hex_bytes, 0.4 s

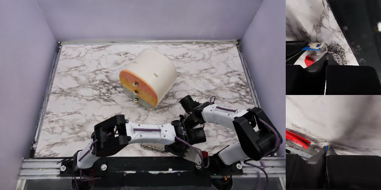R 153 951 297, -41 91 -11, 85 33 -41, 4. L 126 927 246, 14 99 -1, -46 6 -89, 3. Camera 965, 0 87 49, 100 0 0

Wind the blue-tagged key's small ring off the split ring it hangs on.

80680B7FF7FB80A803FFF8297F6815808617809FFF
